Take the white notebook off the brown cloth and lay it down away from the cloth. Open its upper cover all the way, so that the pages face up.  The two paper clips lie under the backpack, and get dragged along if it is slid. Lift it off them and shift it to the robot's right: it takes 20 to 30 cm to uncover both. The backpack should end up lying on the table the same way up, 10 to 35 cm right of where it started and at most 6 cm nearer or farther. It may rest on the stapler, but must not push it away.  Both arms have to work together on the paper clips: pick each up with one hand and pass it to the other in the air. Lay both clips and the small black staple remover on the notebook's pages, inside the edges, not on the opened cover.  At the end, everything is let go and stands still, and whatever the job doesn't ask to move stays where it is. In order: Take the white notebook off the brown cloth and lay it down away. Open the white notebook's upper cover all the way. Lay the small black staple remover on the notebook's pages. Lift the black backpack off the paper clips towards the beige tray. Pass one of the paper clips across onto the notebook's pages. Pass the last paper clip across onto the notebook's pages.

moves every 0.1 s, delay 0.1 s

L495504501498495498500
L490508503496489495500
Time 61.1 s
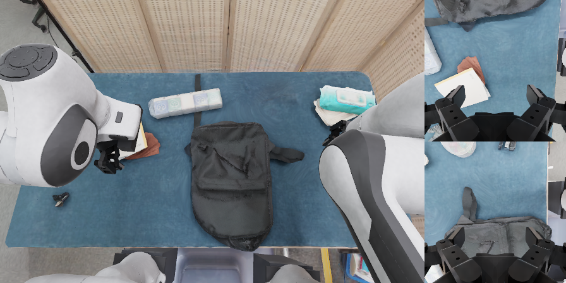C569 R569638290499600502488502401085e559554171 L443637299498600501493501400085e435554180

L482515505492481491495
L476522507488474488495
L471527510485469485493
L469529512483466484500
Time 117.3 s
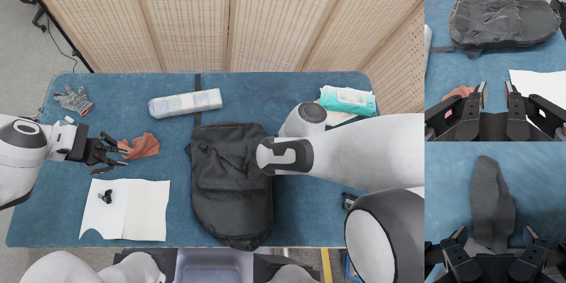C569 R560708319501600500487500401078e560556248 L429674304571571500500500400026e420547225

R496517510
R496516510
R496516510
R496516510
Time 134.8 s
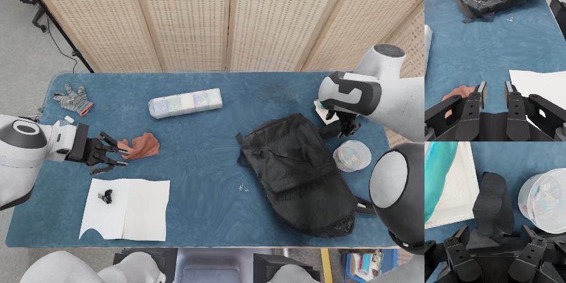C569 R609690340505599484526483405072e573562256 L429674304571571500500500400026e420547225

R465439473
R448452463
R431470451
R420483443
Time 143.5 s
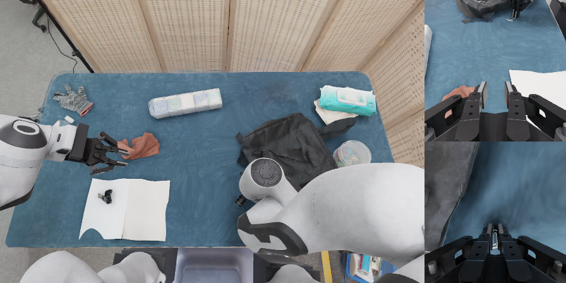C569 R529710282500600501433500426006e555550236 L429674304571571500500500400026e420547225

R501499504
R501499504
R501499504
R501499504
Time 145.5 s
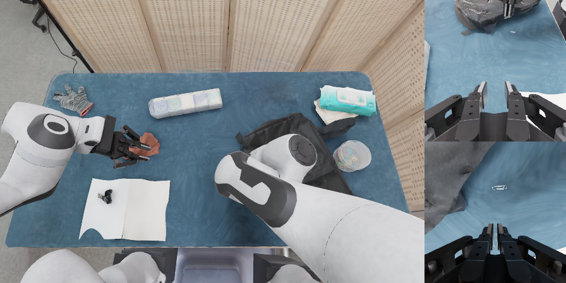C569 R517688296468594508458494409006e555546216 L449670308569572499498500400026e417548219

R485490513503491510494 L538494506
R484492514503490511494 L540494507500498498500
R482491516503489512494 L546493508500498498500
R485494514502491509494 L538495506
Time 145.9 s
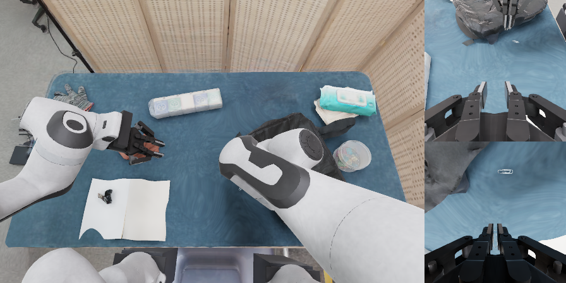C569 R514685299459591509466494406006e555546217 L458668310570572499498501400026e417548218

R485493515502491510494 L539495506
R484493516503490511494 L540495506
R482491517504489512494 L545494508499497498500
R487493515503492510494 L536496507
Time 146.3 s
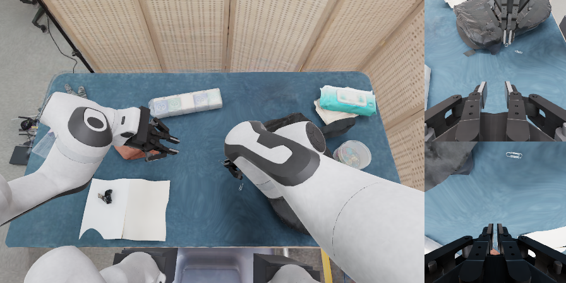C569 R509682303449586507478494403006e556546220 L472665312570572499498501400026e419547220

R486492517503491511494 L536502507
R485492517503490512494 L532507507
R484491518504489512494 L530511508
R490493516503492509494 L521513507
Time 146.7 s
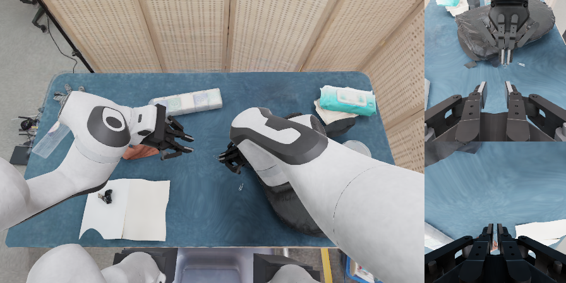C569 R505680307440580505487496401006e556547224 L483664312572570500500501400026e420547221

R491494514503493508494 L516519507
R492495512502494508494 L512521508
R492494510502494508494 L511522508
R493494510502495507494 L510522508
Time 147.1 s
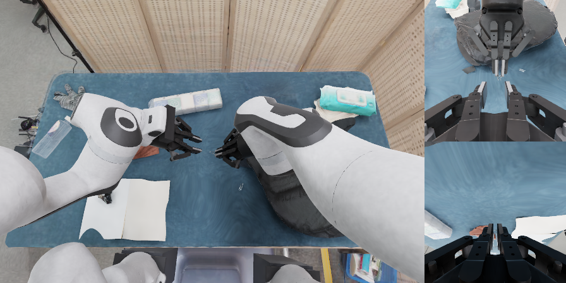C569 R502678310434575502495499400006e555548228 L488665312572569500501499400026e423547224

R494495509501495506494 L509521508501501502500
R496496507501497504494 L508520509502501502500
R498497505500498503494 L508519509502501502500
R499498503 L508519508
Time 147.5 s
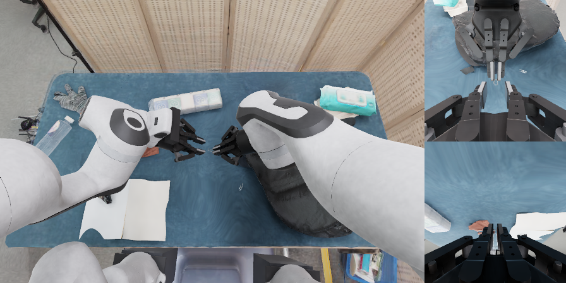C569 R500677312431572501498500400006e555548230 L491668312572569500501499400026e426546227

R500498502 L507518508
R500498502 L505516508
R500498502 L503514508
R500499502 L502512508
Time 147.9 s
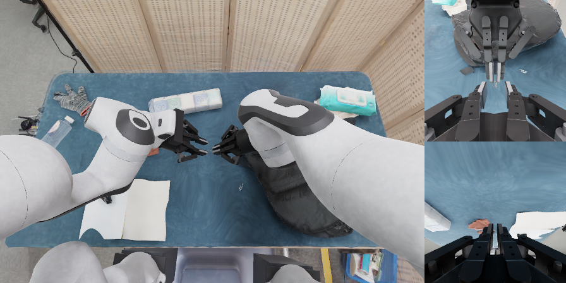C569 R500677312430572501499500400006e555549230 L492670312572570500500499400026e429546228

L502511508
L501511506
L500510504
L500508501
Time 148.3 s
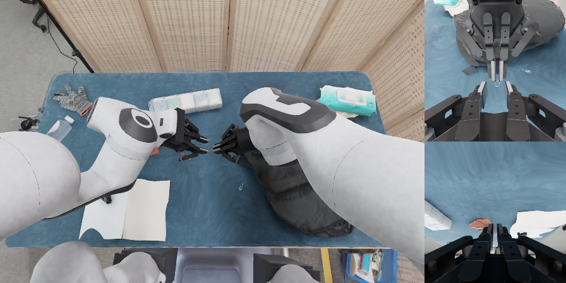C569 R500677313429571500499500400006e556549231 L493671314571570501500501400026e432546230

L500504500
hold
L501497498
L500496498
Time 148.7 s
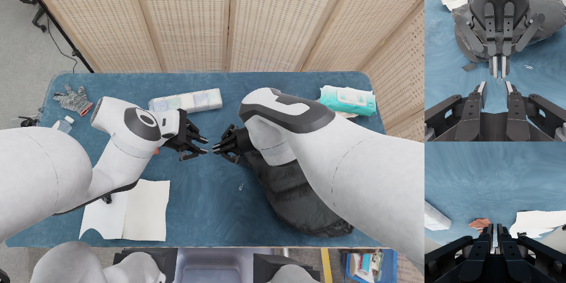C569 R500677313429571500499500400006e555549231 L493674315570572500500501400026e435547232

L500496498
L499496499
L499496499
L499496499
L499496499
L499496499
L500497499
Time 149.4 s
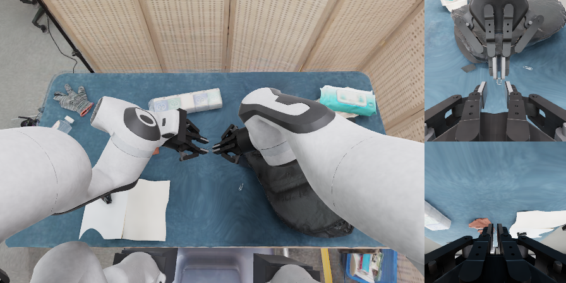C569 R500677313429571500499500400006e555549231 L493673315570571500500500400026e435547232

L500498498
L500499498
L499500498
L499501497
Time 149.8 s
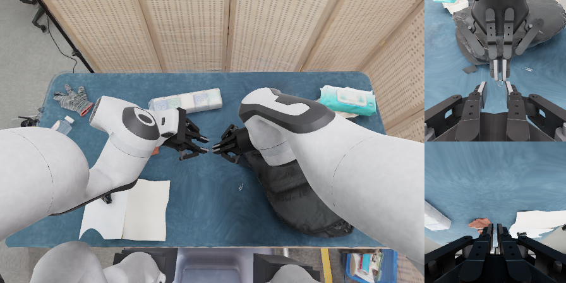C569 R500677313429571500499500400006e555549231 L493672315571571500500501400026e434547231

L499501497
L499501498
hold
hold
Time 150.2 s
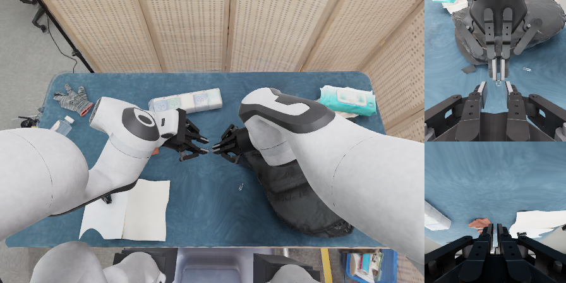C569 R500677313429571500499500400006e555549231 L493673314571570500500500400026e434547231

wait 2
L502502499
L506503498
L509504497
L512505497
L512504498
L510504499
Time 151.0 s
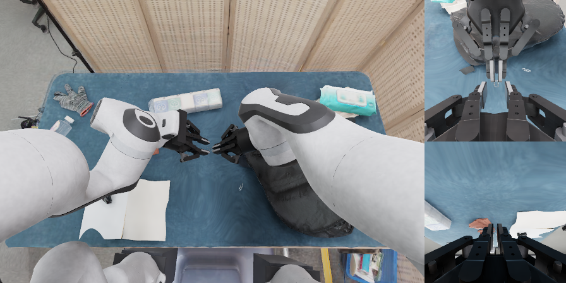C569 R500677313429571500499500400006e555549231 L494673313571570500500500400026e434547231

L507504500
L506504501
L505504501
L505505501
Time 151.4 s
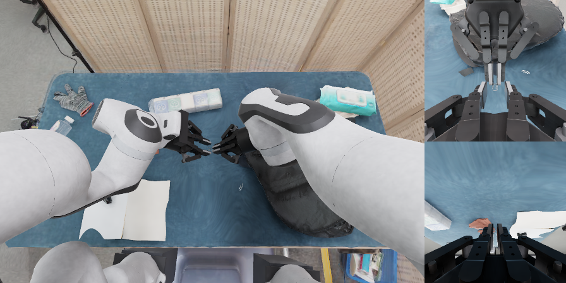C569 R500677313429571500499500400006e555549231 L495673313572570499500500400026e434546231

L503505501
L501505502
L499504502
L498504502
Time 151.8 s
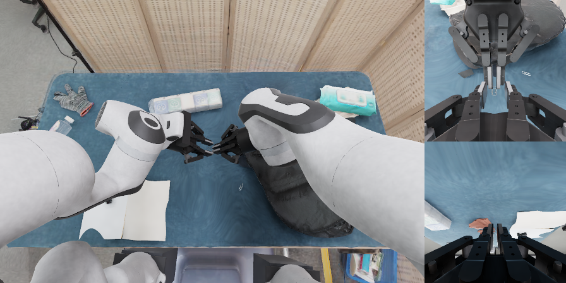C569 R500677313429571500499500400006e555549231 L496673313571570500500500400026e435546231

L498503502
L499502502
L499501502
L500499503
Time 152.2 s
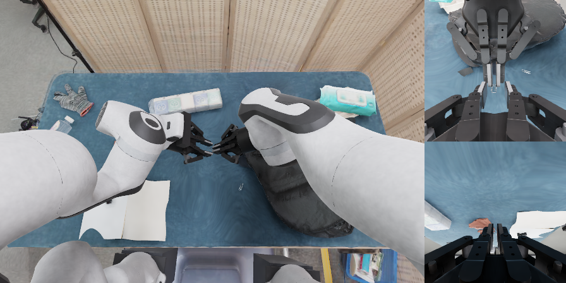C569 R500677313429571500499500400006e555549231 L496674312571571500500500400026e435547232

L500498503
L500498503
L500499502
hold
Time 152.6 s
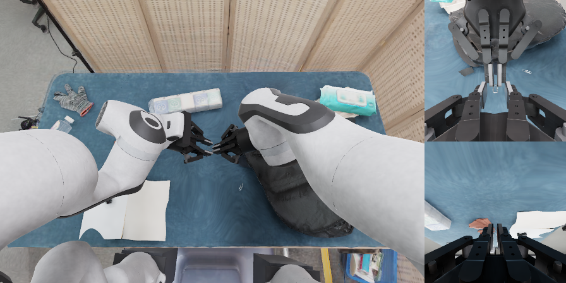C569 R500677313430571500499500400006e555549231 L496674313571571500500501400026e436547232

hold
hold
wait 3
L500499499499500500474
L500499499499500500474
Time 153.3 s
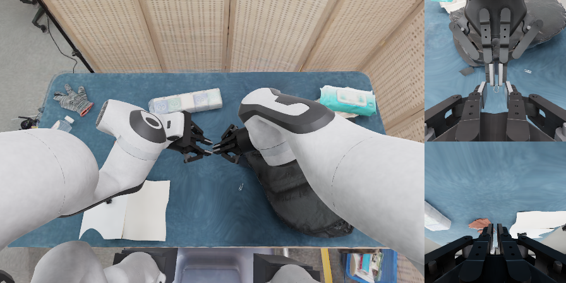C569 R500677313430571500499500400006e555549231 L496674313570571500500501400025e436547232

L500499499499500500476
L500499500499500500492
L500499500499500500494
L500499500499500500494
